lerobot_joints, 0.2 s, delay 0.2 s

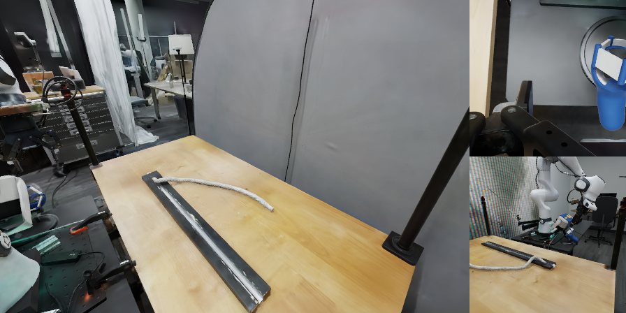R joints 43 -2 34 -145 -10 117 -12, 103 315 186, 4 -46 -89, -100 -9 0, 81. Camera 242 -482 486, 56 68 -47, 77 -64 -2
{"j1.pos": 43.0, "j2.pos": -1.9, "j3.pos": 33.9, "j4.pos": -144.5, "j5.pos": -9.8, "j6.pos": 116.8, "j7.pos": -12.1, "grip.pos": 91}

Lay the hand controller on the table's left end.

{"j1.pos": 45.4, "j2.pos": 5.9, "j3.pos": 35.9, "j4.pos": -138.7, "j5.pos": -9.3, "j6.pos": 114.4, "j7.pos": -7.5, "grip.pos": 87}
